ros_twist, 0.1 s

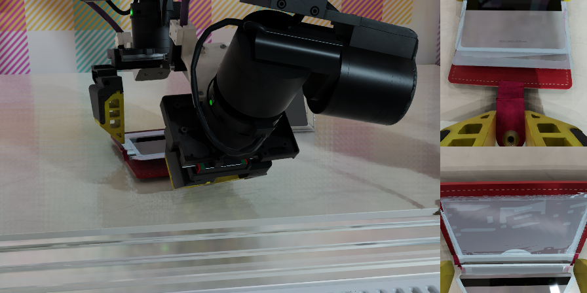R 246 35 26, -11 -3 -99, 23 -97 0, 92. L 131 7 13, 68 18 -71, 25 -97 -1, 20. Camera -373 65 197, 94 -14 -30, -14 -99 0

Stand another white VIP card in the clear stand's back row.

right_twist: {linear: {x: 0.000, y: 0.000, z: 0.000}, angular: {x: 0.00, y: 0.00, z: 0.00}}
right_gripper: {position: 0.080}
left_twist: {linear: {x: 0.000, y: 0.000, z: 0.000}, angular: {x: 0.00, y: 0.00, z: 0.00}}
left_gripper: {position: 0.000}
